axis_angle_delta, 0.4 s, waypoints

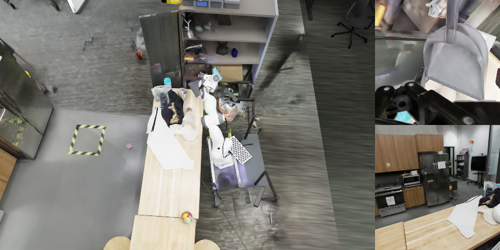R 24 -790 387, 11 -56 -82, -47 70 -54, 88. Camera 425 956 2787, -5 -46 -89, -99 11 -1

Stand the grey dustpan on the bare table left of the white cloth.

position: -3.2 -8.3 -9.3; rotation: -0.04 1.00 0.04 0.5
